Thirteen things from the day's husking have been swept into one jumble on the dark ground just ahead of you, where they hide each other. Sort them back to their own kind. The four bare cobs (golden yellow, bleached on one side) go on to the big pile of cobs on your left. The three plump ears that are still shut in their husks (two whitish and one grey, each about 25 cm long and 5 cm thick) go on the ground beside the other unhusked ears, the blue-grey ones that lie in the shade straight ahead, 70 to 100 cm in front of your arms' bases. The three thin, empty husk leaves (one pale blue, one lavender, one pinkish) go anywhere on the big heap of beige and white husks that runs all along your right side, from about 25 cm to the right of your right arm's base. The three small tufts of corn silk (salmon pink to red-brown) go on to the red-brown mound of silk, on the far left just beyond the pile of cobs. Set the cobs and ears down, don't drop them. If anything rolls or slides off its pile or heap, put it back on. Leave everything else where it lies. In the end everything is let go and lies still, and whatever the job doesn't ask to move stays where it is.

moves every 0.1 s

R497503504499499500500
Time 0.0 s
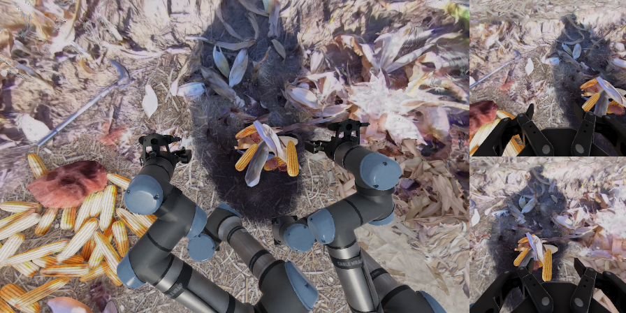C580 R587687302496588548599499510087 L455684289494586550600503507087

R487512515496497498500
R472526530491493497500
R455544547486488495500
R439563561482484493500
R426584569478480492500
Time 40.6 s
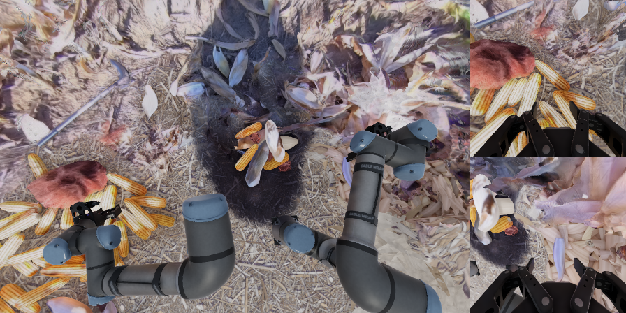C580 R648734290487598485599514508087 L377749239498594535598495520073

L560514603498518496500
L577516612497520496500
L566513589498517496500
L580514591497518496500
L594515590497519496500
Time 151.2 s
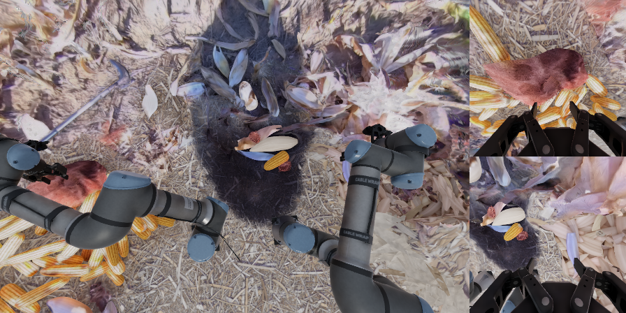C580 R636727288485598491599514491087 L317747264510593463597500526073

L501485495
L500490497
L500495498
L500498499
L499499499
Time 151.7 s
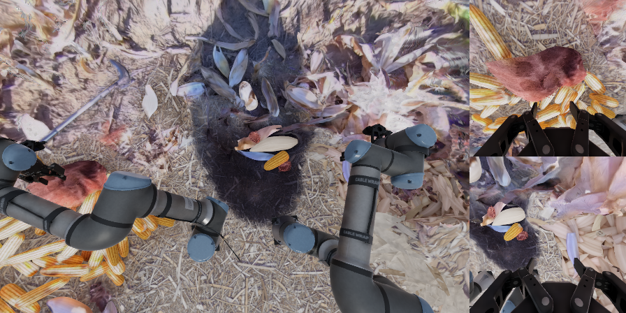C580 R636727288485598491599514491087 L317744264510593463597500526073

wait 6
L503501505
L511502518501502500500
L523504538502505501500
L540505563503508501500
L560506588504512502500
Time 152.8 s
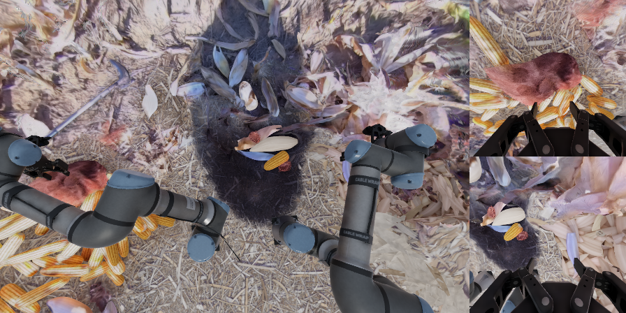C580 R636727288485598491599514491087 L322744271508593464597500523073

L582507610505516503500
L570506590504513502500
L590507601505516502500
L569505574504511502500
L594507589505515502500
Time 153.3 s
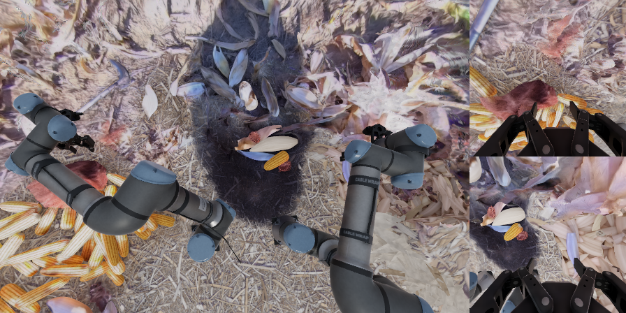C580 R636727288485598491599514491087 L344746300501595468600502508073

L575505567504511501500
L606508583506516501500
L585506563505512501500
L620509577506517501500
L596507558505513501500
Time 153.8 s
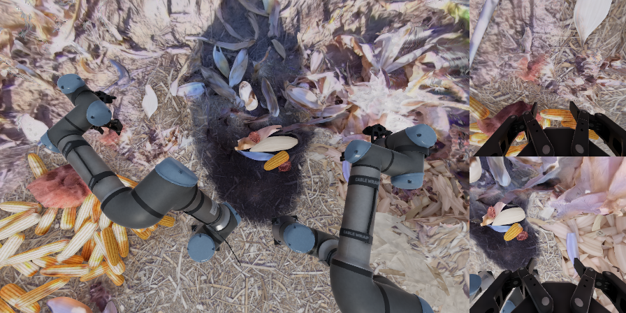C580 R636727288485598491599514491087 L371749322495596473600503494073

L633509568506518500500
L605507551505514500500
L643510556506518499500
L612507540505514499500
L650510540506519499500
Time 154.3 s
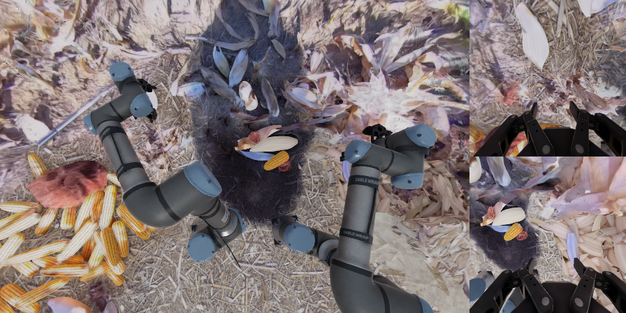C580 R636727288485598491599514491087 L407751339492597479597504477073

L618508528505515499500
L655511524506519498500
L620508515505515498500
L655511507506519497500
L620508501505515498500
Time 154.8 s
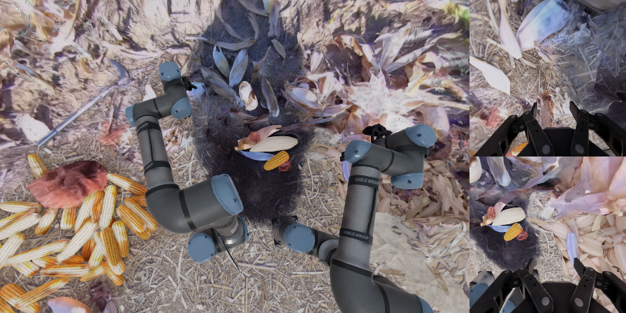C580 R636727288485598491599514491087 L448754347490599486592504461073

L652511490506519497500
L617508488504515498500
L646511474505519496500
L611509476504515497500
L636511460505519496500
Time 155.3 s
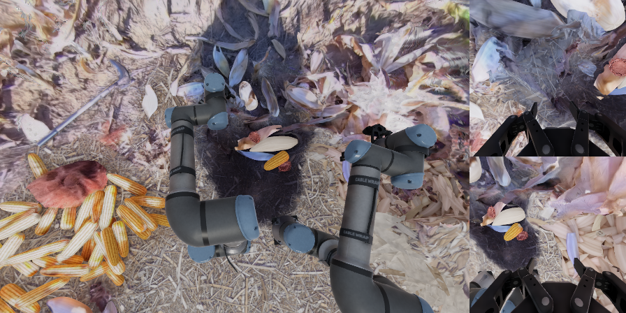C580 R636727288485598491599514491087 L487757343491599493583504445073

L604509466504514497500
L625511449504518495500
L594508458503513496500
L611510441503517495500
L619511426503519495500
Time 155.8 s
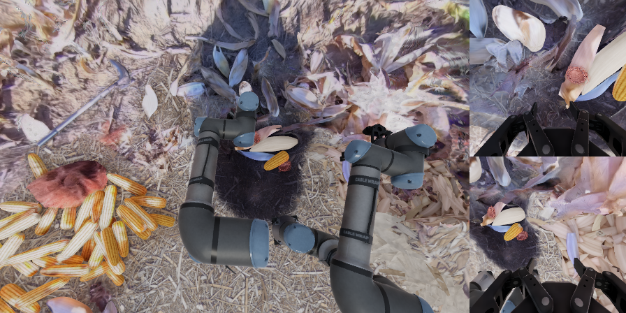C580 R636727288485598491599514491087 L520760330494600498573503432073

L596509437502516496500
L599510426502517495500
L593511420502517495500
L589511415502517494500
L580510417502516495500
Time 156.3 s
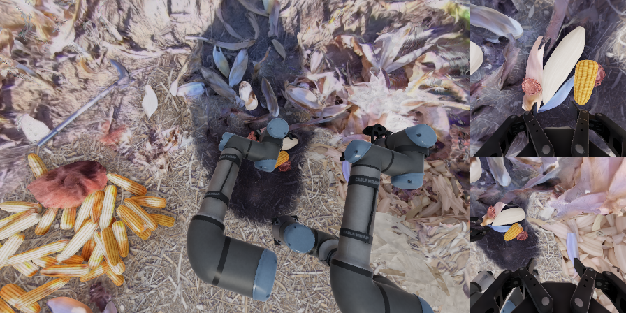C580 R636727288485598491599514491087 L550763308499600501560501420073

L565509427501513495500
L546506444501510497500
L529504462500506498500
L516502477500504499500
L509501488
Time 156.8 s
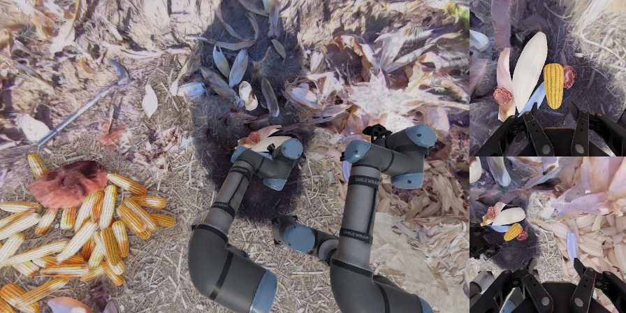C580 R636727288485598491599514491087 L564765293502600502552500414073

L504501493
L502500496
L501500498
hold
hold
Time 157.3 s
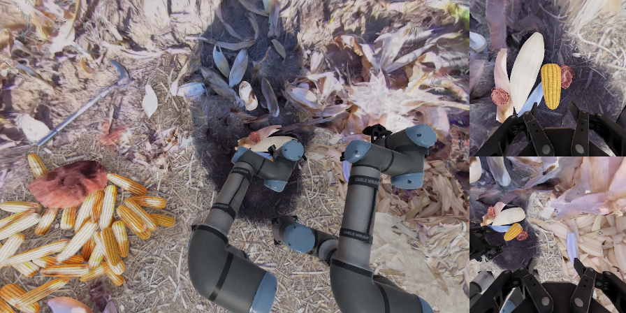C580 R636727288485598491599514491087 L565765291503600502551500414073

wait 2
L500506500
L500512500
L499518500
L499523500
L499525499
L499520500
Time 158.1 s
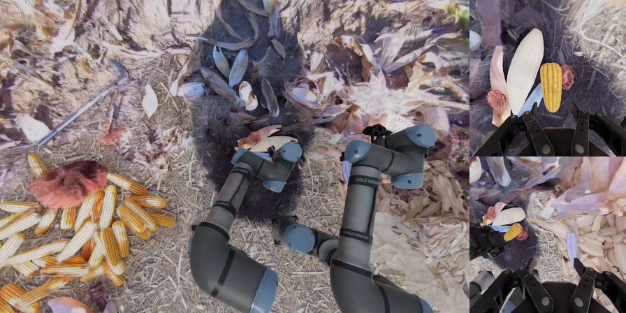C580 R636727288485598491599514491087 L565770291503600502551500414073

L499521500
L499521500
L500523500
L500524500
L500525501
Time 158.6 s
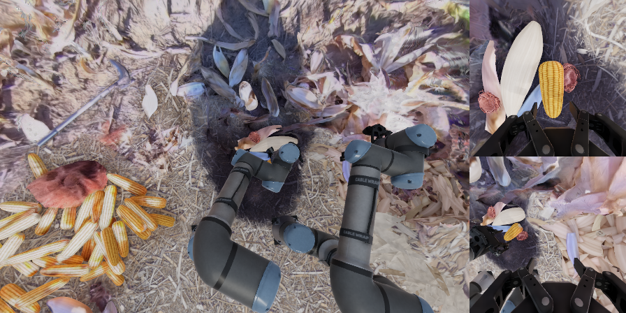C580 R636727288485598491599514491087 L565776291503600502551500414073

L500525501
L500521501
L500517500
L500513500
L500510500
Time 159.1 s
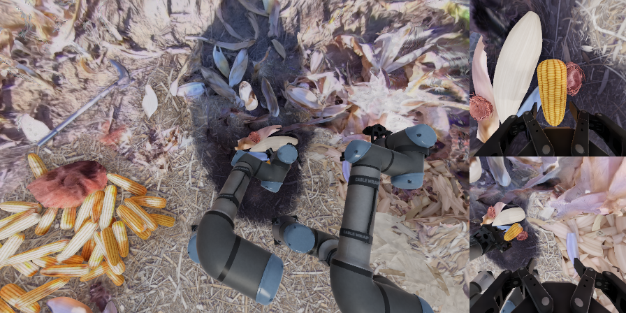C580 R636727288485598491599514491087 L565782291503600502551500414073

L500509500
L500508500
L500508500
L500507500
L500505500
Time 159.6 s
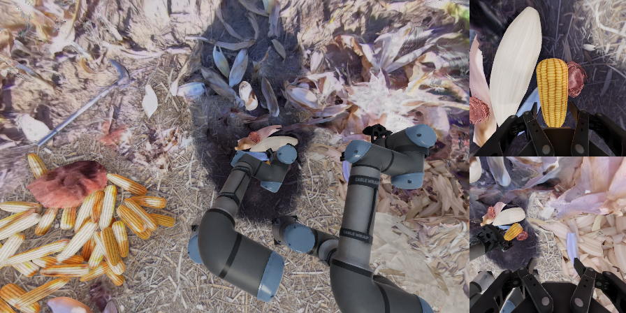C580 R636727288485598491599514491087 L565784291503600502551500414073

L500503500
hold
L499501500
L499499500
hold
L499497500500500500489
L499496500500500500489
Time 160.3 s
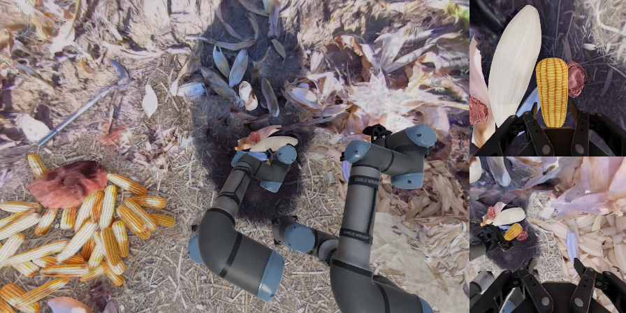C580 R636727288485598491599514491087 L565784291503600502551500414073

L500495500500500500480
L500495501500500500480
L500496501500500500460
L500497501500500500460
L500498501500500500460
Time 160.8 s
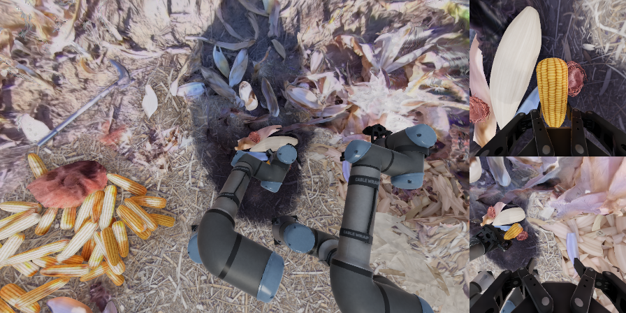C580 R636727288485598491599514491087 L565783291503600501551500414052

L500498501500500500460
L500498501500500500460
L500499501501500500460
hold
hold
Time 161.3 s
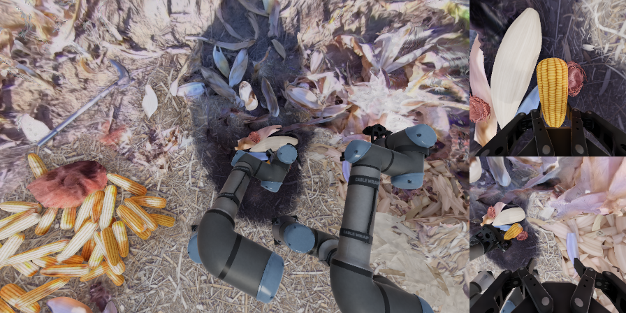C580 R636727288485598491599514491087 L565783291503600502551500414052

hold
hold
L500495499
L500488499
L500483499
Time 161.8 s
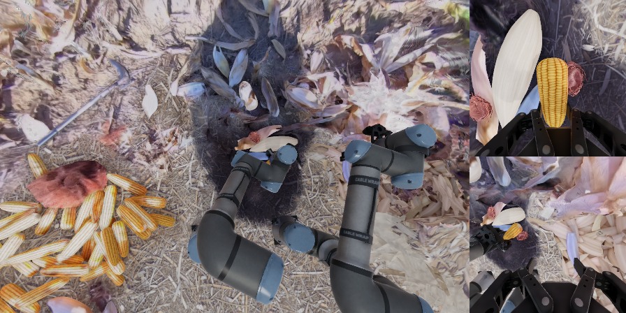C580 R636727288485598491599514491087 L565782291503600502551501414052

L500478500
L501476501
L501475501
L501474501
L501479500
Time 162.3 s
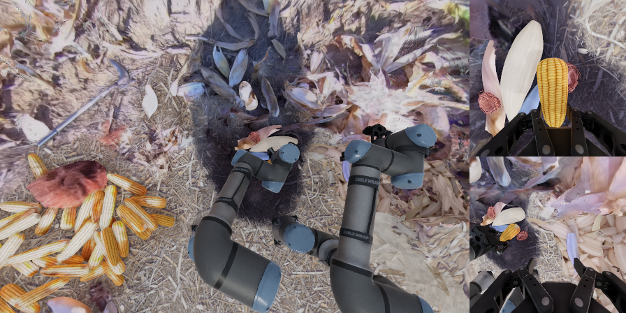C580 R636727288485598491599514491087 L565775291503600502551501414052

L500479500
L500479500
L500477500
L500476501
L500475501
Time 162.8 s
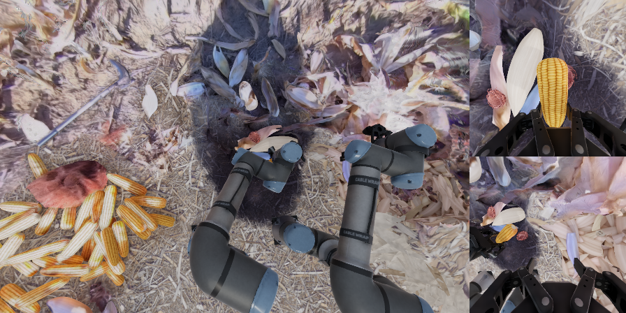C580 R636727288485598491599514491087 L565769291503600502551501414052

L500475501
L500474501
L500480500
L500479500
L500479500
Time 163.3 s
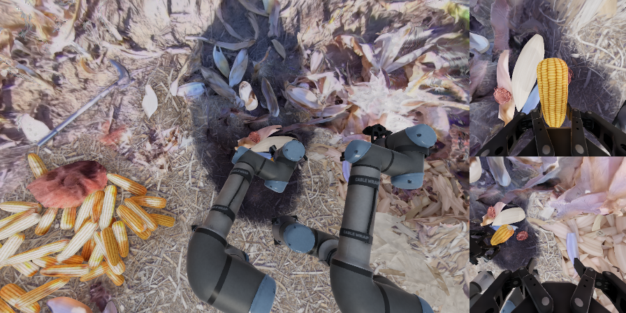C580 R636727288485598491599514491087 L565762291503600502551501414052

L500477501
L500476501
L500475501
L500475501
L500474500
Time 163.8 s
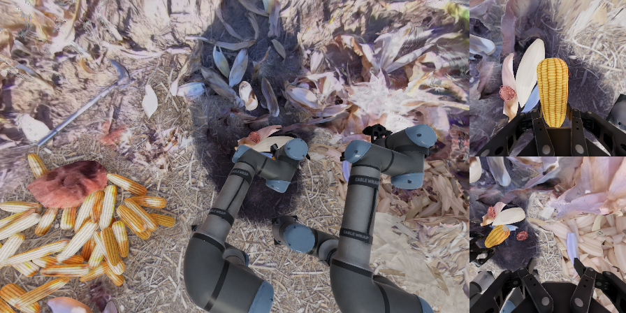C580 R636727288485598491599514491087 L565755291503600502551501414052

L500479500
L500479500
L500479501
L500478501
L500476501
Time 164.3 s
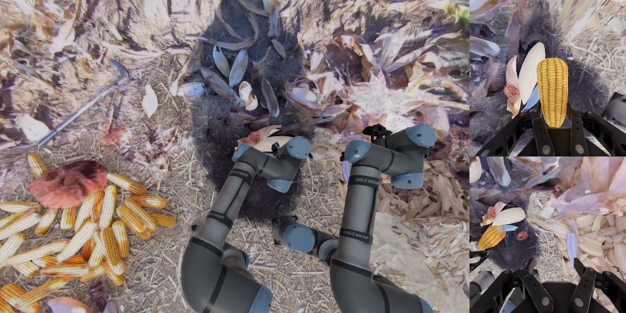C580 R636727288485598491599514491087 L565749291503600502551501414052

L500475501
L500474500
L500474500
L500479500
L500485500
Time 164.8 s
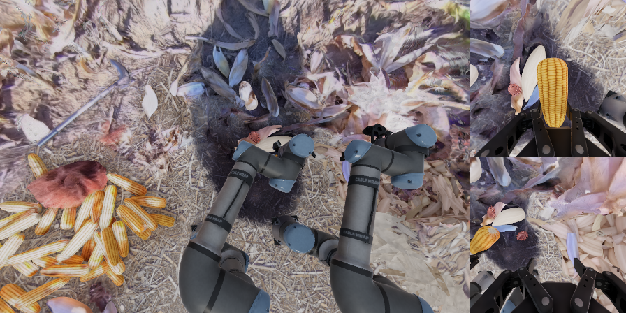C580 R636727288485598491599514491087 L565742291503600502551501414052

L500491501
L500495501
L500497501
hold
hold
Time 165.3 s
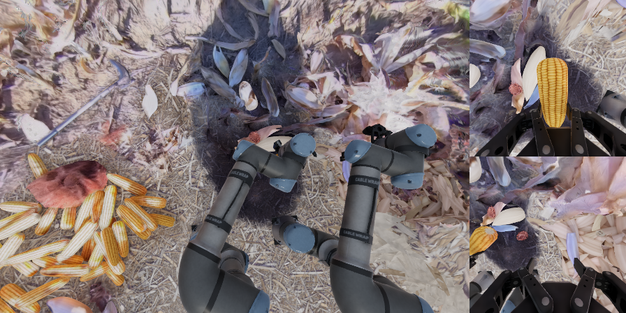C580 R636727288485598491599514491087 L565740291503600502551501414052

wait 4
L498501502499498499490
L492501509499495500490
L480501521499488500490
L466501534499480500490
L449501549500472500490
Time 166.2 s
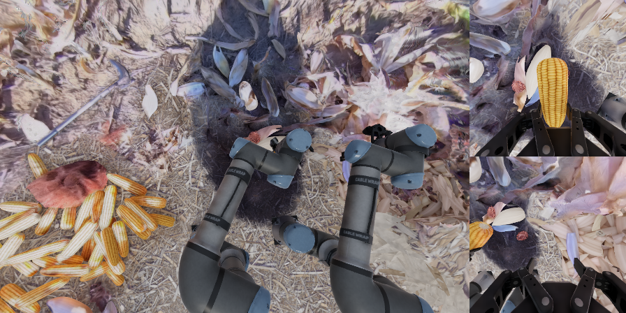C580 R636727288485598491599514491087 L560740296503600502558500419052

L430501561500464500490
L411501571500456500490
L391501577499448500490
L410501560499458500490
L394501560499453500490
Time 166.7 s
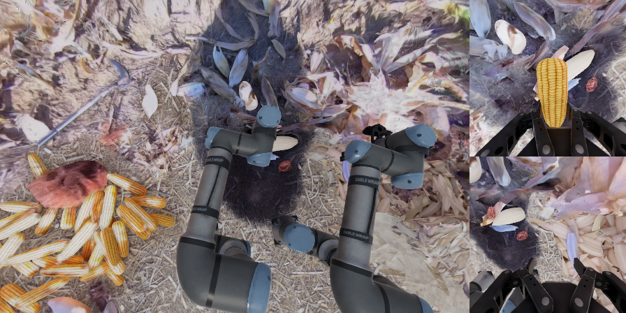C580 R636727288485598491599514491087 L535740316502600502587499451052

L376501559499448500490
L398501546499458500490
L374501545499450500490
L353502540499443500490
L378502530499453500490
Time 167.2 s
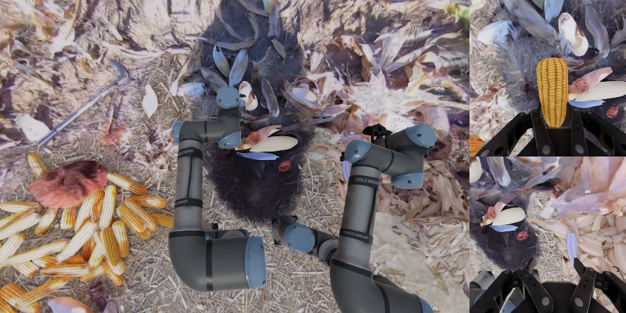C580 R636727288485598491599514491087 L500740331501600502600499499052

L354502523499445500490
L391502514500459500490
L364502506500449500490
L396502502500461500490
L364502492499450500490
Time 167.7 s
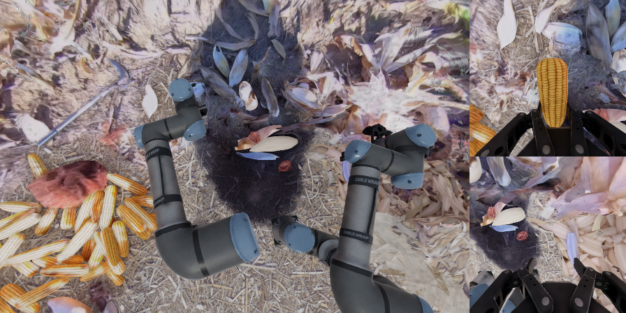C580 R636727288485598491599514491087 L462741335500600502588499547052

L395501491499462500490
L364502478499451500490
L396502480499462500490
L366502464499450500490
L398502469500461500490
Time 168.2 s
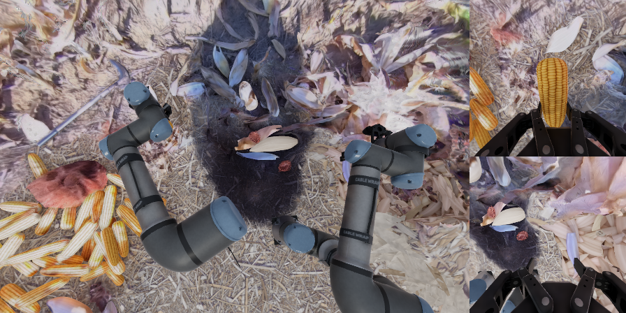C580 R636727288485598491599514491087 L426741330499600502558499581052

L371503450500450500490
L401502459500462500490
L377503438500451500490
L406502450500463500490
L385503428499453500490
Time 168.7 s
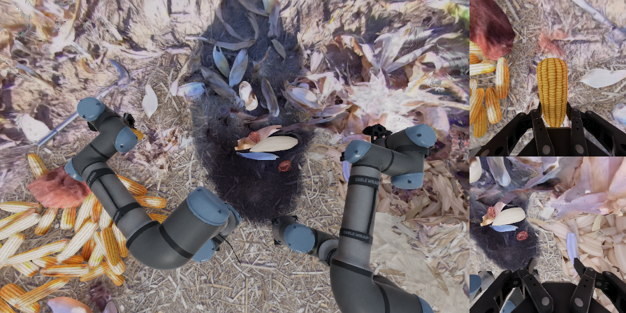C580 R636727288485598491599514491087 L392741315499600501517499599052

L413503442499464500490
L396503419499454499490
L422503435500465499490
L407503412500456499490
L400504393500449500490
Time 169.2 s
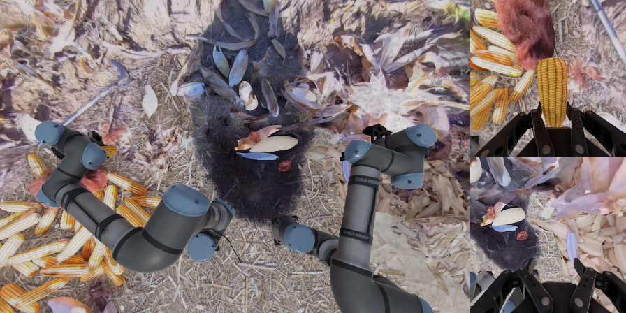C580 R636727288485598491599514491087 L364742294499600501474499597052

L419503410500458500490
L417503394499453500490
L421503385499452500490
L439503407499462500490
L442503399500461499490
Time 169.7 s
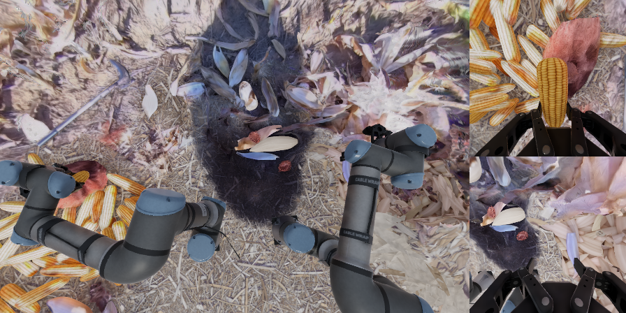C580 R636727288485598491599514491087 L340743263499600500433499574052

L449504397500462499490
L453504395500462499490
L460503401500464500490
L468503415500469500490
L478502437500477500490
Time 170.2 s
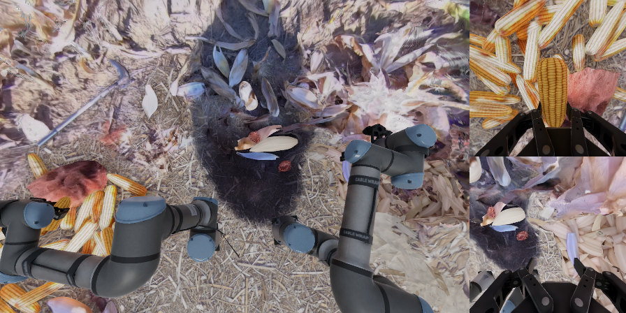C580 R636727288485598491599514491087 L326744234499600500411500545052

L486502459500485500490
L492501476500492500490
L496501488500496500490
L498501494
L499501497
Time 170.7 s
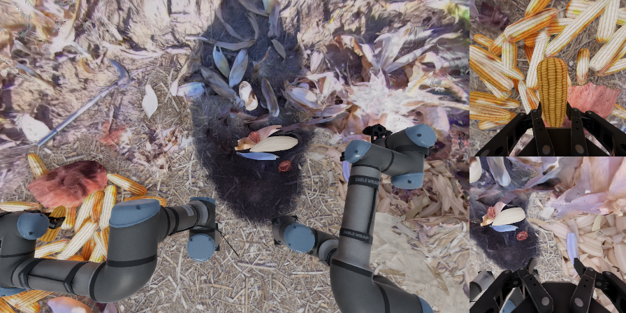C580 R636727288485598491599514491087 L324744226499600500407500536052

hold
hold
L500507500
L500512501
L501518501
L501522501
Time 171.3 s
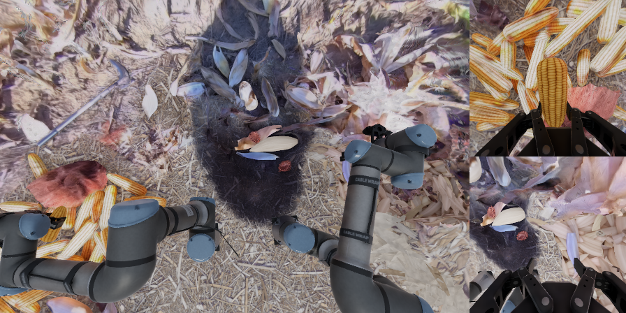C580 R636727288485598491599514491087 L324746226499600500407499536052

L501524501
L501525501
L501523501
L501523501
L501523501
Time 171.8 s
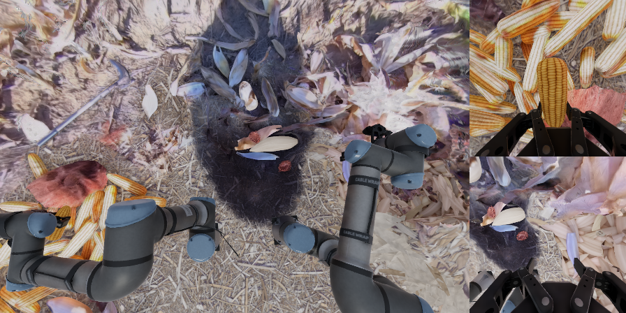C580 R636727288485598491599514491087 L323753226499600500406499535052

L501524501
L502525501
L502526501
L502526501
L501523501
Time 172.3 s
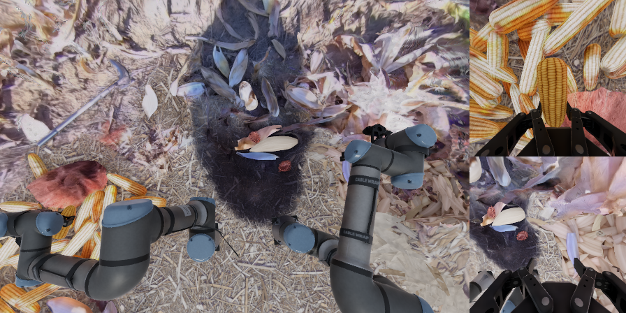C580 R636727288485598491599514491087 L324760226499600500406499535052

L501523501
L501523501
L501524501
L501525501
L502525501
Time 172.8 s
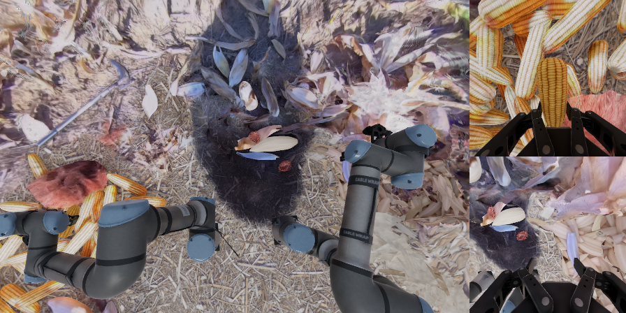C580 R636727288485598491599514491087 L323767226499600500406499535052

L502526501
L502523501
L501520501
L501517501
L501515501
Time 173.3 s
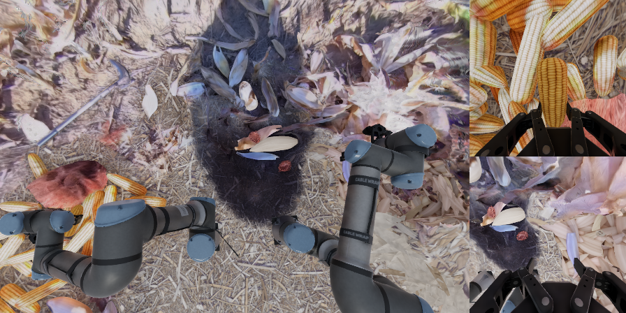C580 R636727288485598491599514491087 L323773226499600500406499535052

L501514501
L502511501499500499522
L502508501499500500522
L502505501500500500522
L501503501500500500522
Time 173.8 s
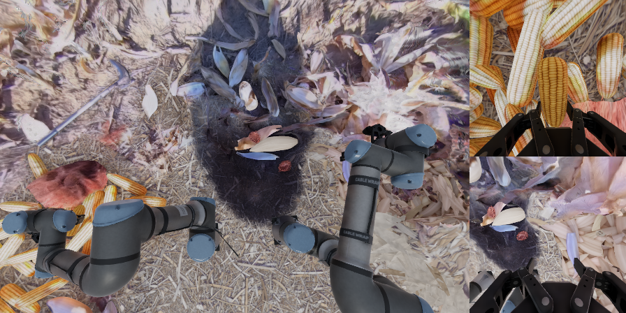C580 R636727288485598491599514491087 L323776226499600499406500535064

L501502501500500500517
hold
hold
hold
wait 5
L500493499
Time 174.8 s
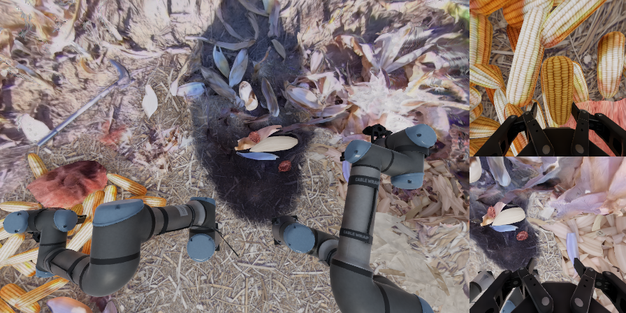C580 R636727288485598491599514491087 L324777226499600499406500535073

L500487499
L500481499
L499476500
L499474500
L499474500
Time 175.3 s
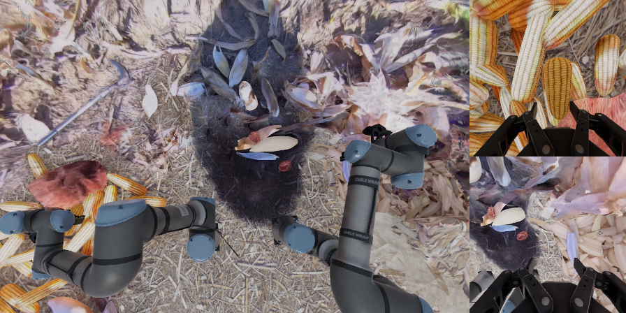C580 R636727288485598491599514491087 L324772226500600499406500535074

L498473500
L498473500
L498473500
L498473500
L499472500
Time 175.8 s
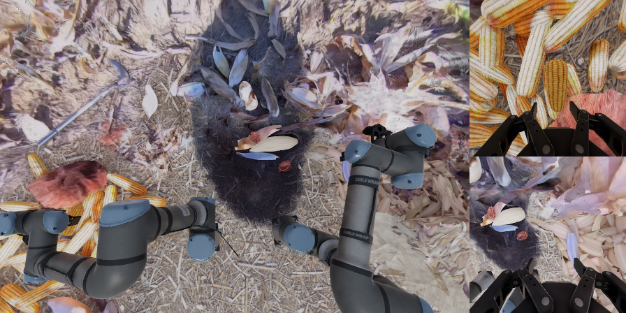C580 R636727288485598491599514491087 L324765226500600499406500535074

L499478500
L499478500
L498478500
L498476499
L498474499
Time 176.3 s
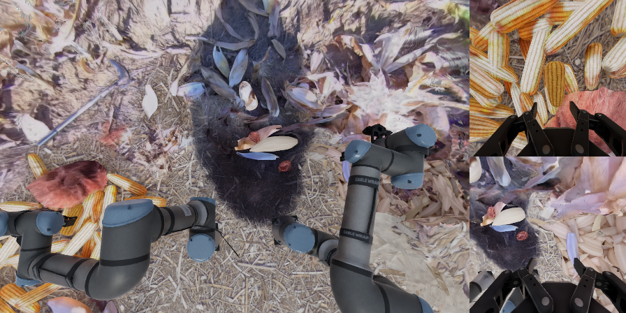C580 R636727288485598491599514491087 L324759226500600499406500535074

L499473499
L499478500
L499484500
L499490500
L498493500
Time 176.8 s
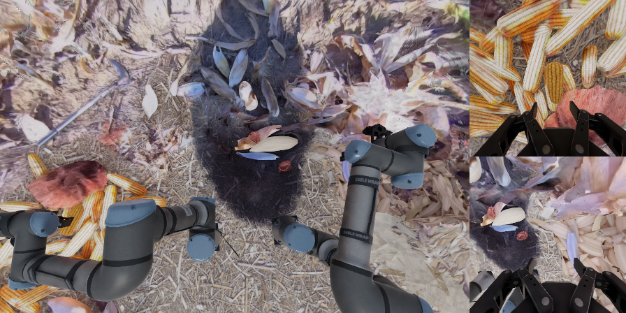C580 R636727288485598491599514491087 L324754226500600499406500535074

L498495500
L498496499
L499498499
hold
hold
